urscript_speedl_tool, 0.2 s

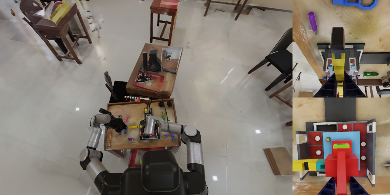R 8 1185 362, -2 96 27, 100 1 4, 20. L -200 1187 374, 48 88 2, -5 1 100, 10. Camera 1338, -2 87 50, 100 2 0

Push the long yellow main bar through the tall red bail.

speedl(in_tool([0.000, 0.000, 0.000, 0.00, 0.00, 0.00]), a=5) # right
rq_move(255) # right
speedl(in_tool([-0.016, -0.001, 0.010, 0.00, 0.00, 0.00]), a=5) # left
rq_move(255) # left
